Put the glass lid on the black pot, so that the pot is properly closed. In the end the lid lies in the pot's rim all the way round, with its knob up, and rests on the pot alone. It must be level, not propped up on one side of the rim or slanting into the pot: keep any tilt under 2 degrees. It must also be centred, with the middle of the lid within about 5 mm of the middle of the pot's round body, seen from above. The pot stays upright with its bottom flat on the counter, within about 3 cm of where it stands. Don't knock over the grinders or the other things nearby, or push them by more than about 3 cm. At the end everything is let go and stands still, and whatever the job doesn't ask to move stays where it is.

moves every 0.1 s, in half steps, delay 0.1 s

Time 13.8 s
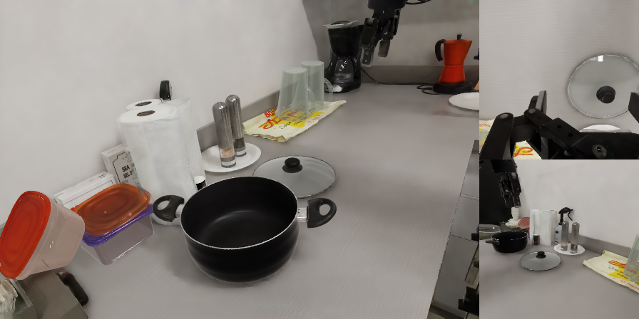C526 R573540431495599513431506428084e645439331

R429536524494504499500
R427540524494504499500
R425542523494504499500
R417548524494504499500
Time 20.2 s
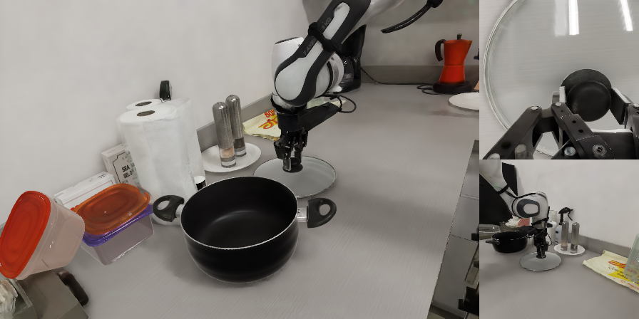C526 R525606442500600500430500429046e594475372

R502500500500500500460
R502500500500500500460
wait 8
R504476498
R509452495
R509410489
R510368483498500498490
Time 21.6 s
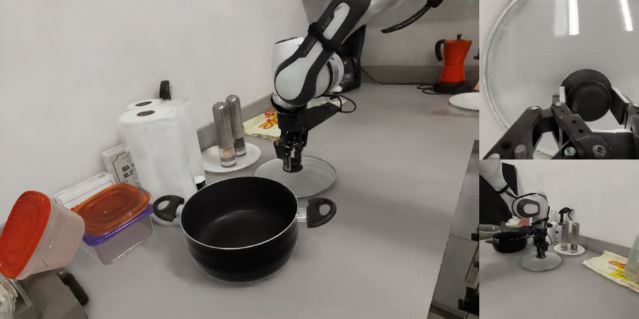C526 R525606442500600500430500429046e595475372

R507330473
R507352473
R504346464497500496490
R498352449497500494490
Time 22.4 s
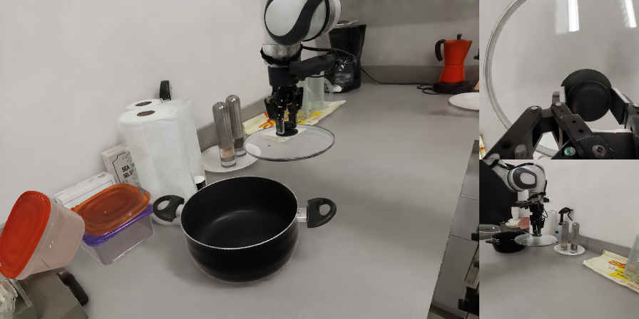C526 R521574433501600496429498429046e602461362

R474450434
R475464437501500494490
R476468435501500494490
R471468426501500494490
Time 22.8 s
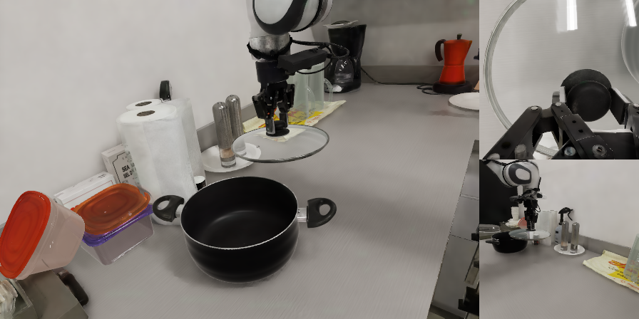C526 R514570422502600495430498429046e601459358

R477468441503500494490
R475468437503500494490
R474468434503500494490
R469468426503500494490
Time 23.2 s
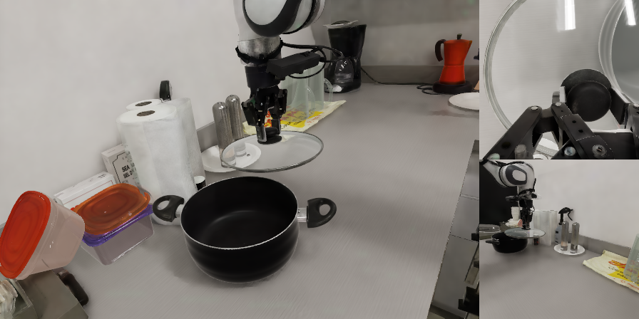C526 R508570412503600493429497429046e599459355

R477468443503498494490
R473468440503498494490
R471468438503498492490
R464468431503500492490
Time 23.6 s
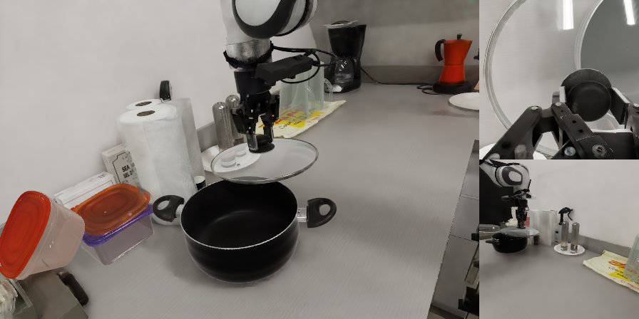C526 R503570402504600492429497429046e598459353

R470468448503500494490
R464476445505500495490
R462484445505498495490
R459490441505498495490
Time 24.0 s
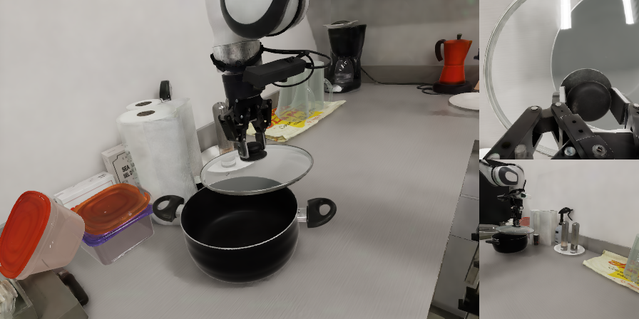C526 R497569391505599491429497429046e596459350

R465490452504498497490
R467494460504500497490
R471494470506500497490
R475494477506500497490
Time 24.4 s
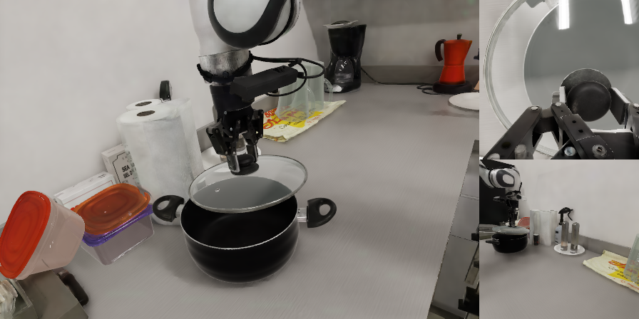C526 R493571382506599491429498429046e593461348

R476492481506500499490
R478490485506500499490
R479486489506498499490
R479484493506498501490
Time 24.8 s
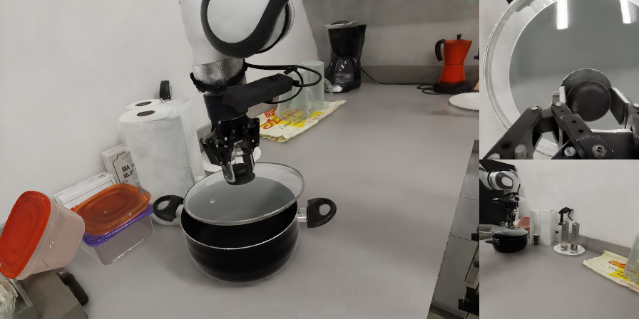C526 R490574378507599491429498429046e591462347

R479484493506498501490
R481484494506500501490
R481486494506500501490
R482484496508500501490
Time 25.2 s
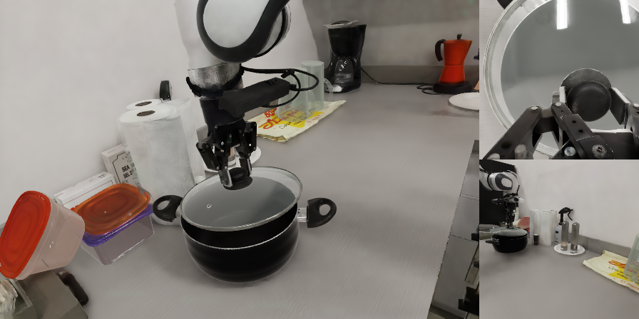C526 R489575376507599490429498429046e590463347

R486482500508498501490
R487478505506498501490
R489476507506498501490
R491476509506500501490
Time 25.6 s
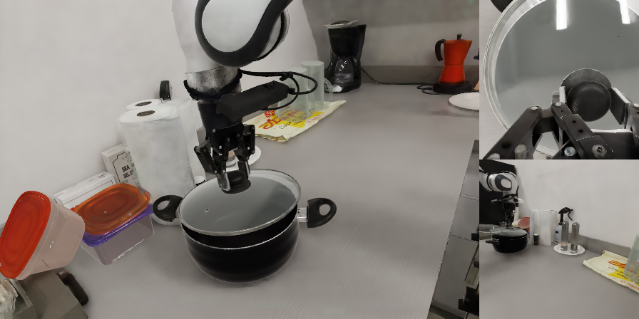C526 R488576374507599491429498429046e589464347

R491476507506500501490
R493480505
R498484502
R504490498
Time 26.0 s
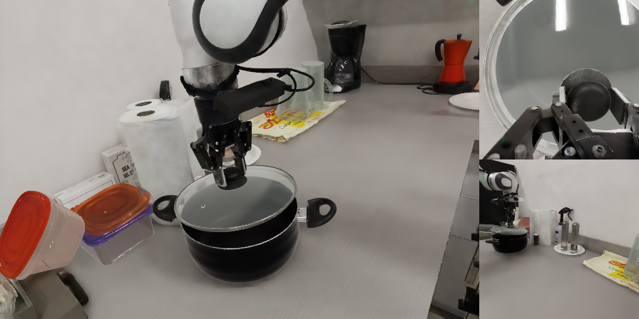C526 R486574376506600493429499429046e589464346

R508494499
R508496497
R508496499
R506496499
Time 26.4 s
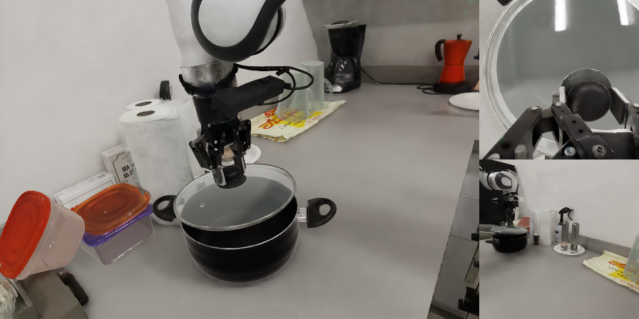C526 R486573376506600494429500429046e589464346

R504496498
R504496498
hold
hold
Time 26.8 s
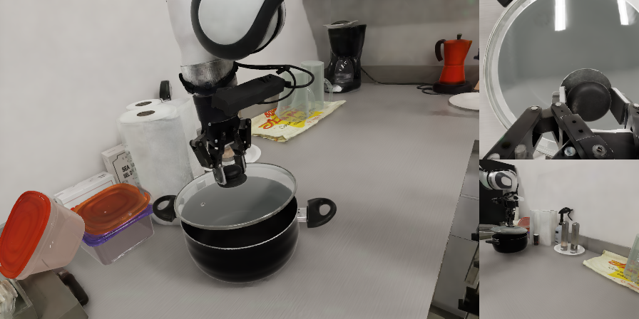C526 R486573376507600493429500429046e589464346

hold
R502502498
R502504498
R502502500
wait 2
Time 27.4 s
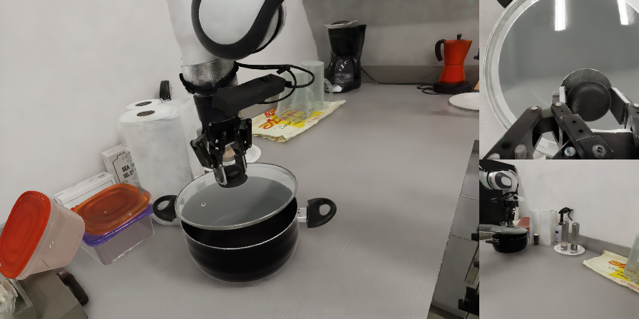C526 R487573375507600493429500429046e590463346

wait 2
R504506498
R511510495
R511516495
R509518495
R502522498
R498524500
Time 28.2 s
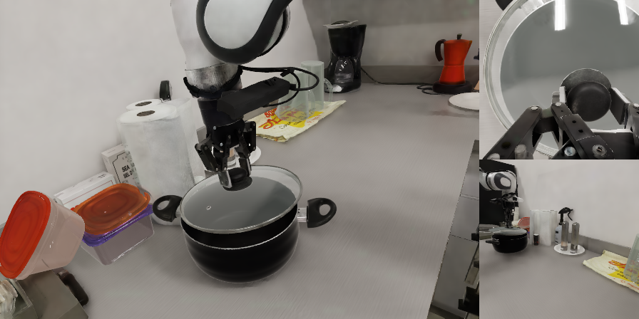C526 R489575375508599493429501429046e590463346

R494522503
R489518505
R487516507
R485516508
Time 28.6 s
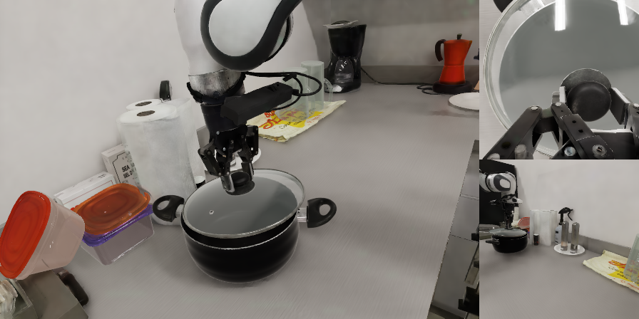C526 R490577374508599493429501429046e590463346

R483516510
R482518512
R480522514
R480524514
R480528514503500504490
R480528512505500507490
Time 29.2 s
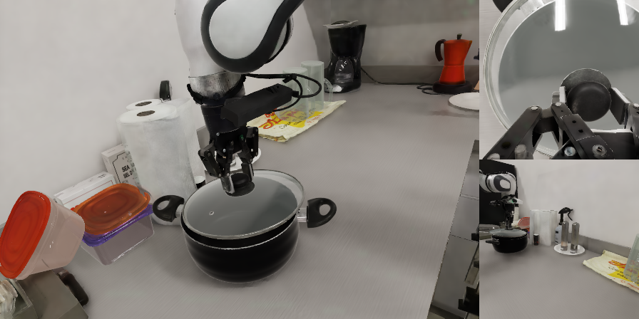C526 R490577374508599493429501429046e590463346

R485528510507500509490
R489528509509500509490
R491526505509500507490
R494522503509500507490
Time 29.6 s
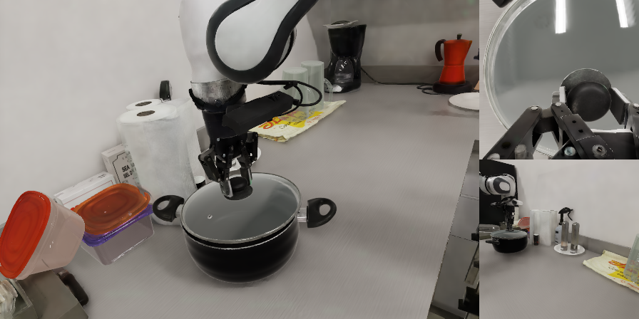C526 R488580375504600496429500429046e590463346

R494514503507500505490
R497510506505500505490
R499508508
R499508508
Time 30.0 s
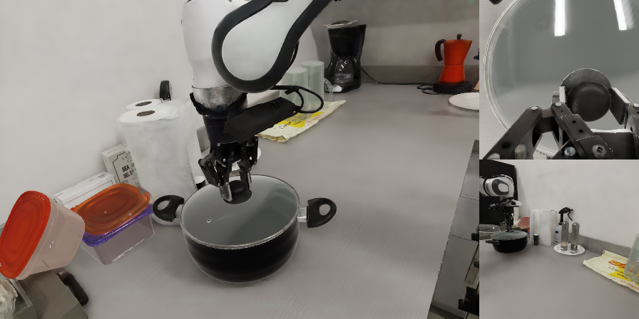C526 R488581375502600498429500429046e590463346

R499508506
R499508506
R499508506
R499508506
